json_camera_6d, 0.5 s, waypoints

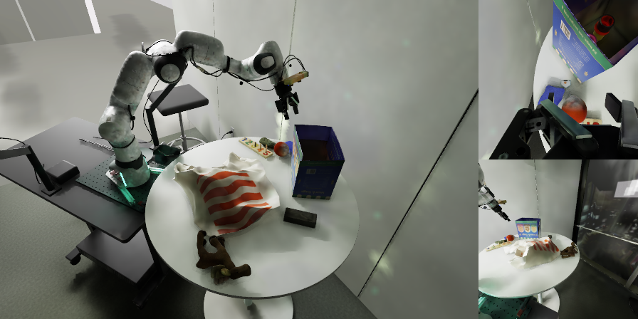R 253 -209 1284, 35 90 26, -69 43 -57, 74. Camera 857, 0 -79 -62
{"arm": {"position": [0.253, -0.209, 1.284], "rotation": [0.631, -0.019, -0.776, -0.694, 0.434, -0.575], "gripper": 0.074}}

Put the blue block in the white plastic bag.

{"arm": {"position": [0.240, -0.190, 1.386], "rotation": [0.541, -0.040, -0.840, -0.766, 0.389, -0.512], "gripper": 0.081}}
